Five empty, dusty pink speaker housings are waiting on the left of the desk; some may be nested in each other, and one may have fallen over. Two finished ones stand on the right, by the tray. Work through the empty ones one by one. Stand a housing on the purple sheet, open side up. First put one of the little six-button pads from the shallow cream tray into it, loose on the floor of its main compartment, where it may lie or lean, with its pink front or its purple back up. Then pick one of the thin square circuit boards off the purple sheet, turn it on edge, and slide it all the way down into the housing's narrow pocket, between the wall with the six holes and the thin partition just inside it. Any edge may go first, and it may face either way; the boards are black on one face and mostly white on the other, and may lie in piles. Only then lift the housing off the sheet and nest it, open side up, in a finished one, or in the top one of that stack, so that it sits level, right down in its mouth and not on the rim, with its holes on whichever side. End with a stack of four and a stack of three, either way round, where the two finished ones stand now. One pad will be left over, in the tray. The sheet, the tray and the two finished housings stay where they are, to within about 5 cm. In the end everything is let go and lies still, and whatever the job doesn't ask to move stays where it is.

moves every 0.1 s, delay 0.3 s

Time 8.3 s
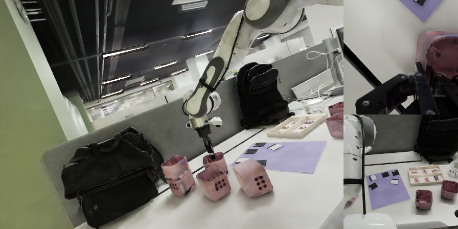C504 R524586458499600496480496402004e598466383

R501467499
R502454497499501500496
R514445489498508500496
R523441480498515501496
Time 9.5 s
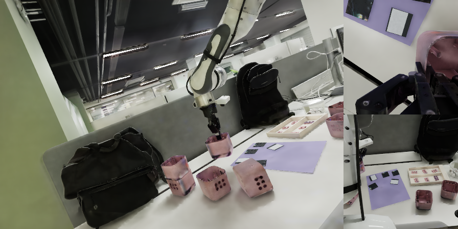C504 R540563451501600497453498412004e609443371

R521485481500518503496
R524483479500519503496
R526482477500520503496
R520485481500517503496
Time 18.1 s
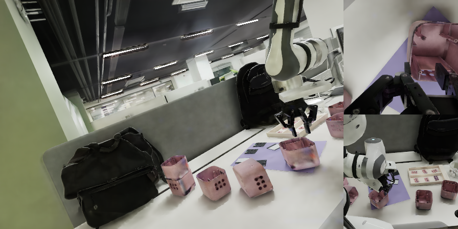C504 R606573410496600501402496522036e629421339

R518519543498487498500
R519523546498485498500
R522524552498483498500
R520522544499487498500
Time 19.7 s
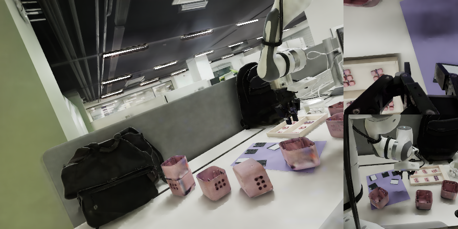C504 R626576450497600501406498465036e633432364

R520527541499487499500
R518528538499488499500
R517527537499488499500
R517526535499489499500
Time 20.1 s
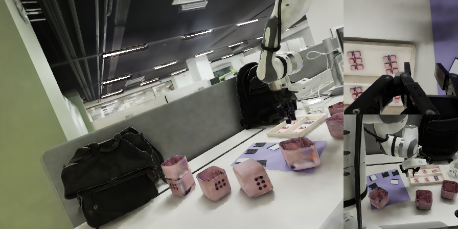C504 R631578460499600501412499453036e635437370

R515525531499491499500
R513523525499493499500
R511525519499495499500
R509526515499496499500
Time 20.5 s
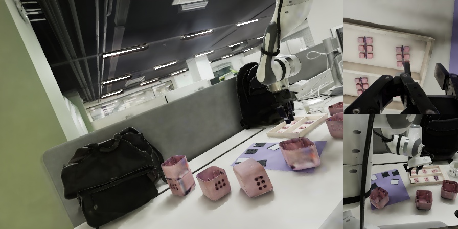C504 R634580468499600501418500443036e637441376

R508527512499497500500
R507528511
R508528511
R508528511499498500500
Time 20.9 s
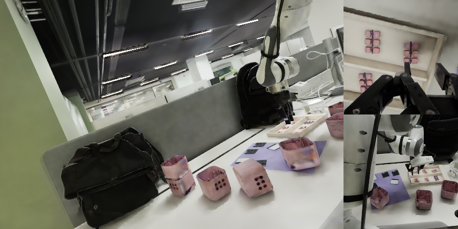C504 R636583472500600501420500440036e638444379

R508525511
R507522510
R507520510
R507519509
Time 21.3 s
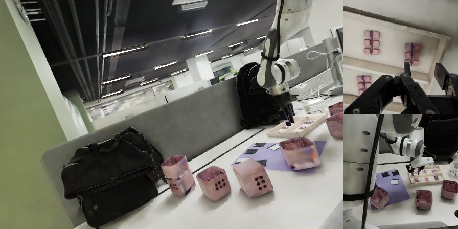C504 R636585472499600500421499439036e638446380

R507518509
R507518508
R506518507
R504515505
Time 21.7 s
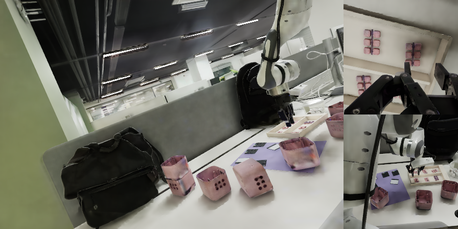C504 R636586473499600500421500439036e638447381

R501511503
R499505501
R497499500
R498496499
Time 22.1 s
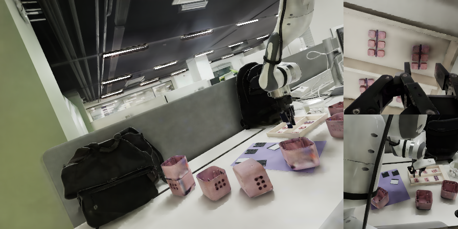C504 R638590474499600499422499438036e641450383

R499495498
R500496497
R501496497
R501496497
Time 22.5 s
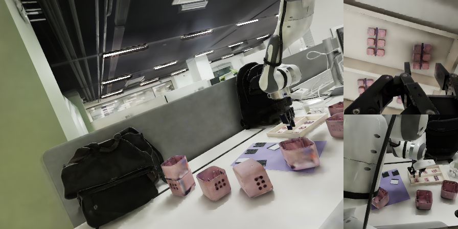C504 R638592475499600500422499438036e641452385

R501496496
R500497496
R500498496
R500499495
R500499495
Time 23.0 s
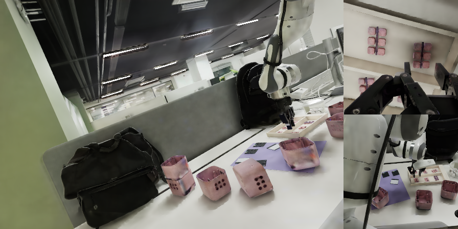C504 R638591476499600500422499438036e641451385

R501500496
R501500498
hold
hold
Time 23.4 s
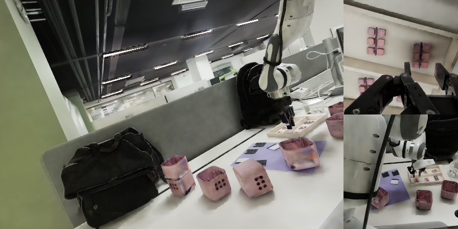C504 R637591475499600500422499438036e641451384

hold
hold
R501505501
R501509501
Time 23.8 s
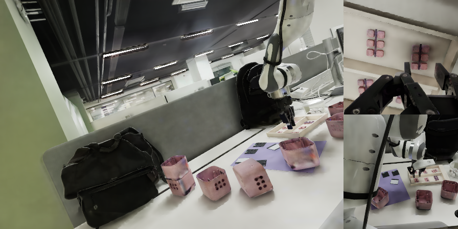C504 R638591474500600499422499438036e640450384

R501514501
R501518502
R500521504501499500510
R500524505501499500510
R499524505501499500510
R499523505
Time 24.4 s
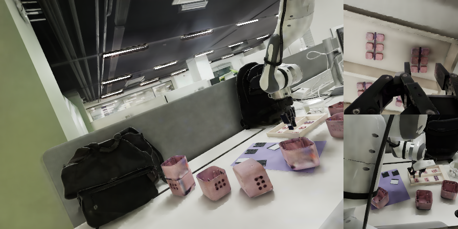C504 R638592473500600499421499438036e640451384

R499520505
R500517505
R500514506
R500511507
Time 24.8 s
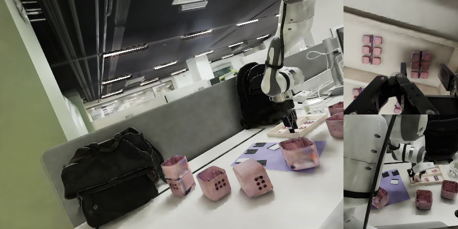C504 R638596473500600499422500438046e640453386

R500510507
R500509507
R500509507
R500509507
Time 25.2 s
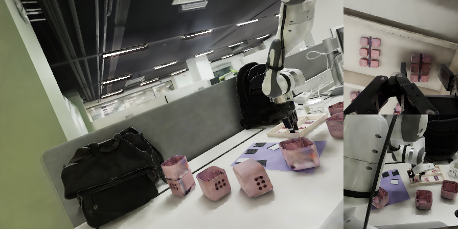C504 R638598472500600499422500437046e640454386

R500507506
R500504506
R500502505
R500500501500500500489
R500500497499500500489
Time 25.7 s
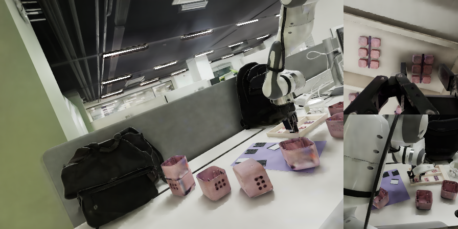C504 R638600473500600500422500437046e641455387

R500500494499500500484
R500501491499500500494
R500502491499500500490
R501502490499500500495
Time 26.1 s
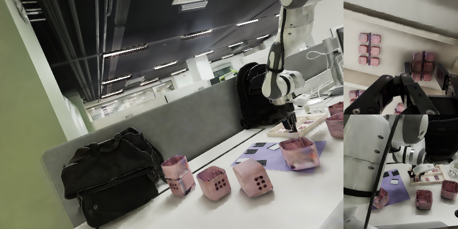C504 R638600475500600501422500437035e641456388

R501502490499501500470
R501503490499501500472
R501495490499500500472
R501487490499500500472
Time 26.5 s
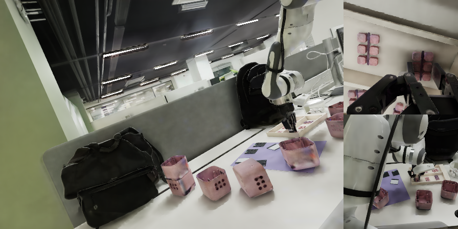C504 R638599475500600501422501437028e641456388

R496470483499503500490
R492454476499506500490
R484451464499510500490
R477453453498513500490
R473461444498516500490
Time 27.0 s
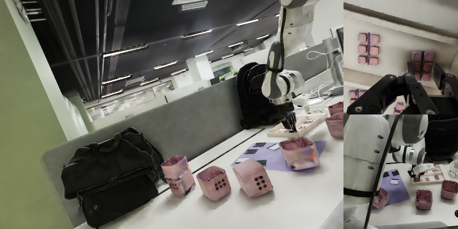C504 R638598475500600501421501438028e640455387

R478471450498513501490
R479475450499514501490
R480476452500515501490
R478476449500517501490
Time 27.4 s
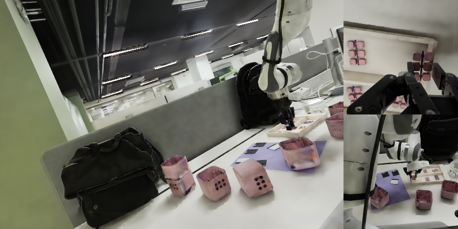C504 R632589467501600501414501448028e637446380

R481478456500514502490
R479476455500514502490
R479475454501515502490
R477474451501517501490
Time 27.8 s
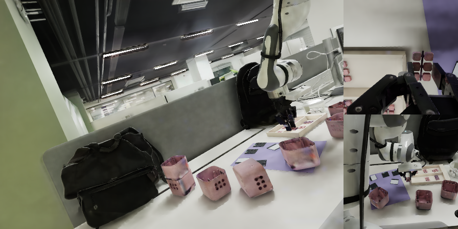C504 R626585457502600499408501461028e634439373

R481476457501514501490
R480475455501514502490
R480475454501515502490
R479475450501517502490
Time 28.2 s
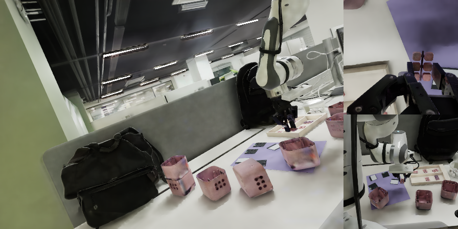C504 R619582447502600499403501474028e631434367

R483477457501514502490
R481476456501514502490
R481476455501515502490
R478475451501517502490
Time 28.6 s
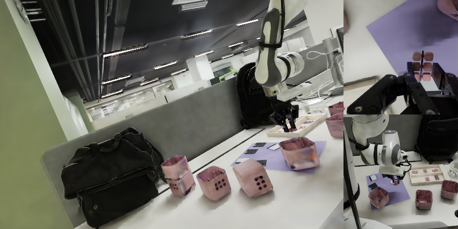C504 R613578437502600499401502488028e629429359

R482478457501514502490
R481477455501514502490
R480477454501515502490
R477476450500517502490
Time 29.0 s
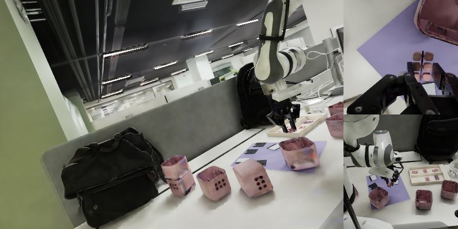C504 R607575428502600499400502502028e628425351

R481479456500514502490
R485494459500512502490
R488510462500511501490
R491517468500510501490
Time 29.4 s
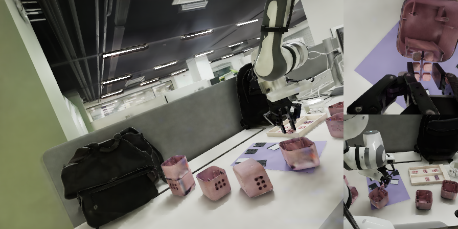C504 R600571418501600500401501516028e627423343

R494525477500506501490
R498529485500503501490
R500526491
R501526494
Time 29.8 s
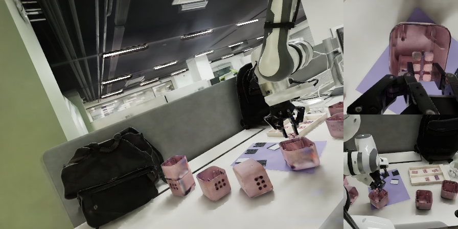C504 R596573409501600500404501526028e627422340

R502523495
R502519497
R502516498
R501513499
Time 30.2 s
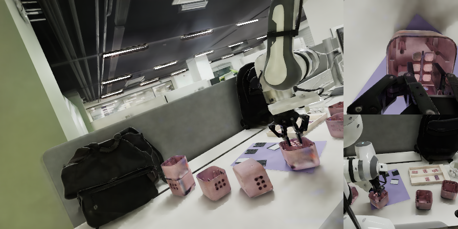C504 R595581407500600500404500528028e624424346

R501511500
R500510500
R500509500
R499509500
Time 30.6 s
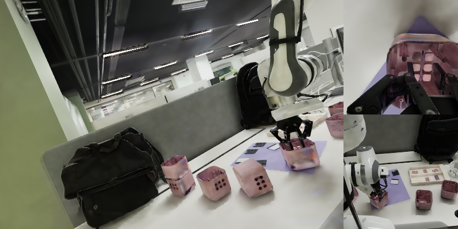C504 R596586406500600500404500528028e623426351

R499507500
R499504500
R500502500
hold
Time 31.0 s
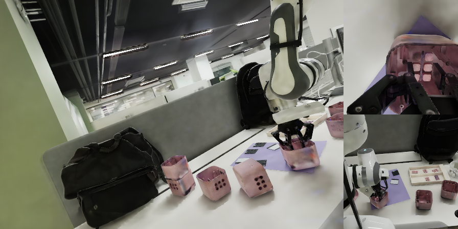C504 R596589406500600500404500528028e622428354

hold
hold
R500499499500501500514
R500499499500500500507
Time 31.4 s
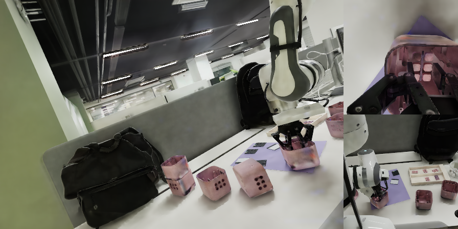C504 R596590407500600500404500528028e621428355

R500499499500500500507
hold
hold
hold
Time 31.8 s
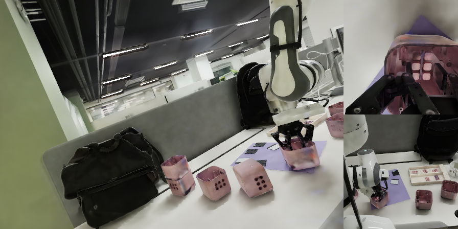C504 R596590407500600500404500528035e621428355

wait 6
R500492499
R500485499
R500475499
R501466498
R501459497
R501456496
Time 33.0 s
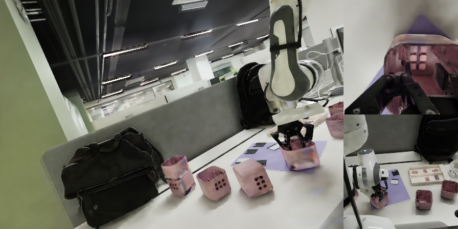C504 R596589407500600500404500528035e622428354

R498449498500501501500
R495443500500502501500
R484457507500505501531
R474474515500508501531
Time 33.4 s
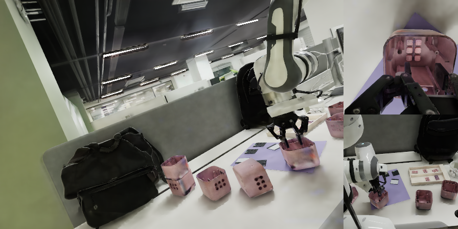C504 R594580408501600500404501529035e624424346

R466491520499510501531
R461508523498511501519
R459519526497511500508
R457527528497511500500
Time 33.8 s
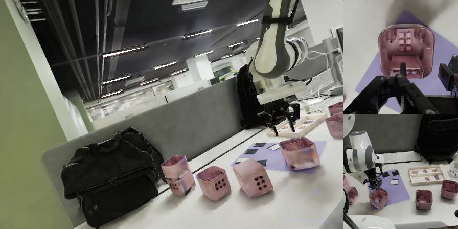C504 R590568411500600502406500534052e627421336

R468524522497507499500
R468526523497507500500
R467525525498508500500
R463525528498509500500
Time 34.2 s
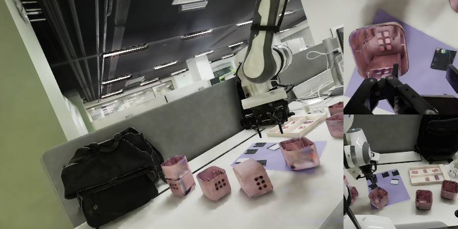C504 R580570417500600502410499544066e623423343

R471521523499507499500
R476526519498505499500
R483529516498504499500
R486530514499504499500
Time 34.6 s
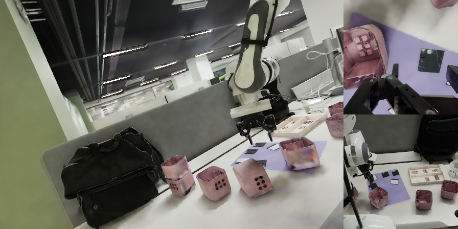C504 R571575422499600501414499551066e618428353

R488529514499503499500
R488526513500503500500
R489521511
R492518509
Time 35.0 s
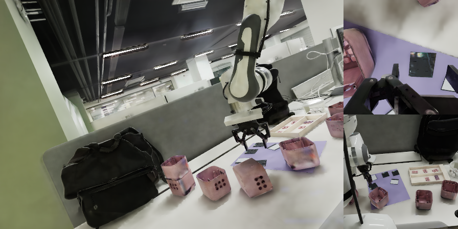C504 R566581425500600500417500555066e614433359

R495516507
R496515506
R497515506
R496515506
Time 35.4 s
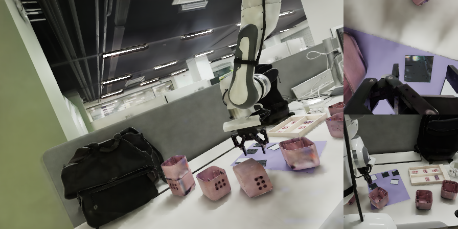C504 R564587427500600500418500557066e611437363

R496514506
R496512506
R497509505
R497507505
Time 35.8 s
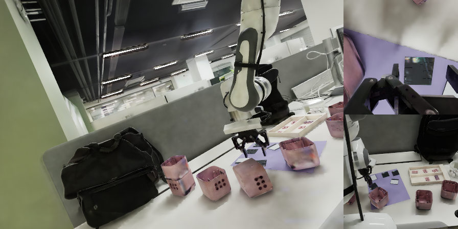C504 R564589427500600500418500557066e610438365

R497506505
R497506505
R498506504
R498505503
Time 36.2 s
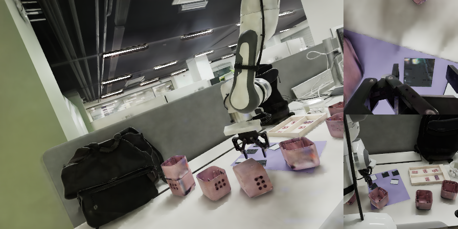C504 R564590427500600500418500557066e609439366

R499503502
hold
hold
R501498499
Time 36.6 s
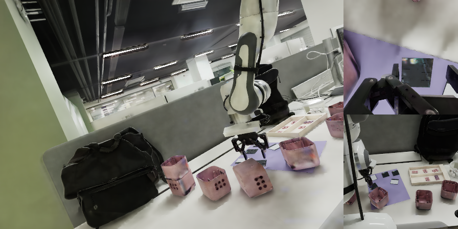C504 R563592428500600500418500557066e609440367

R501498499
R501498499
R501498499
R501498499
R501498499
R501498499
R501498499
R501498499
R501498499
R501498499
R501498499
R501498499
R501498499
R501498498
R501499498
R501499498
R502500498
R502500498
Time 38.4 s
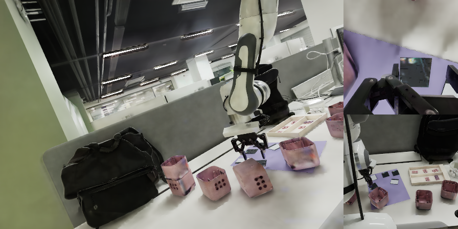C504 R563592429500600500418499557066e609441367

R500505498
R499509499
R498513500
R497517501
R497521502
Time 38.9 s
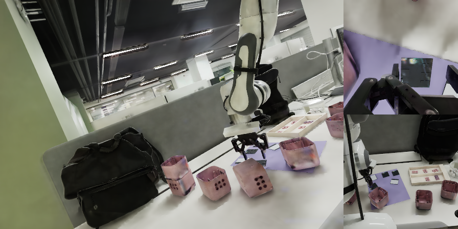C504 R563592428500600500418500557066e609440367

R497525503
R497526503
R497525503
R497522503
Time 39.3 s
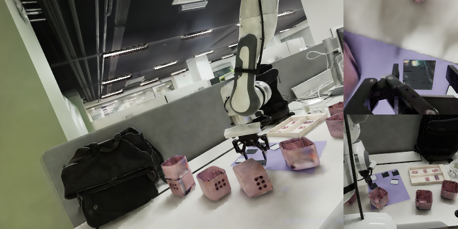C504 R564593428500600500418500557066e608441367

R497519502
R496515503
R496513503
R496511504
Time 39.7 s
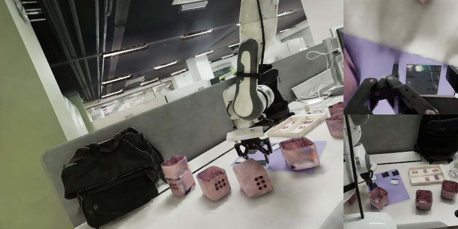C504 R564598427500600500418500557066e607443369

R496511504
R496511504
R496511504
R496510504
R497508504
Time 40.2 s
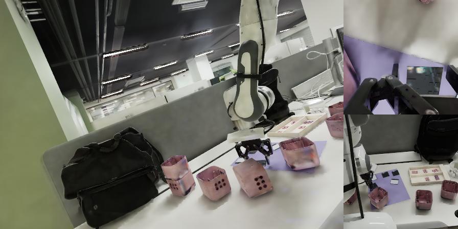C504 R564598427500600500418500557066e607444370

R497505505
R498502503500500499493
R500500501500500499493
R501500498499500499490
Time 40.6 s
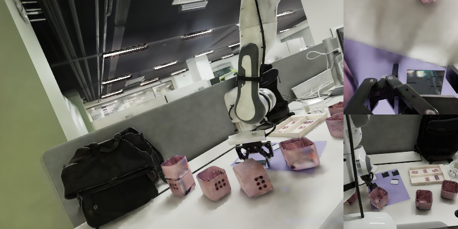C504 R564601427500600500418500557066e606445371

R503501495
R503501494499500499494
R504502494
R504502494499500500492
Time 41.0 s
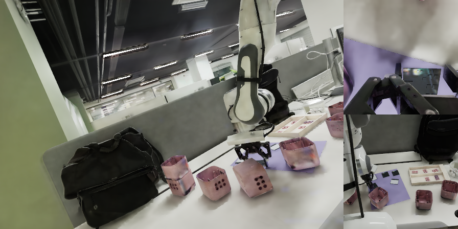C504 R563601428500600501418499557058e605445371

R504502494499500500494
R504503494499500500460
R504503494499500500460
R504493494499500500460
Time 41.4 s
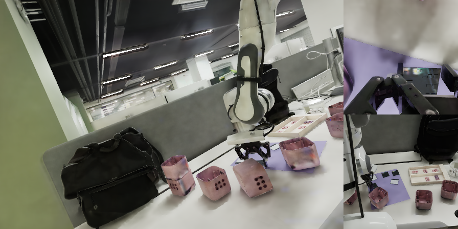C504 R563600428500600501418499557053e605445371

R504484493
R507462492495500502490
R510440491491499503490
R516433488484497507490
R521434487479496510490
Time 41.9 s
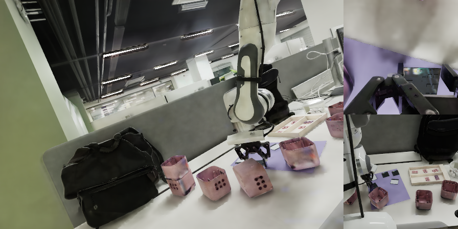C504 R563600428500600501418500557053e607444370

R525446486476495513490
R524458486475495514490
R520466485475495515490
R515469485475495515490
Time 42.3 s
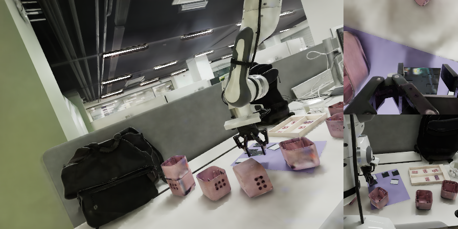C504 R567586427496599486417504556053e615438367

R511470486475494516490
R508470488474495517490
R506472490474495518490
R506472491474496518490
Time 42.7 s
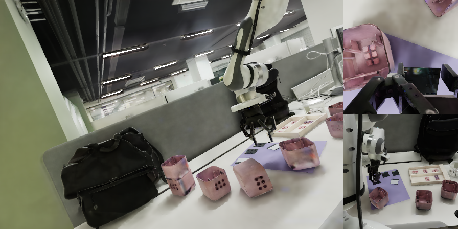C504 R577576424487592462415509551053e624436368

R505472493474496519490
R505471493474496519490
R505470494474496520490
R505469495474497520490
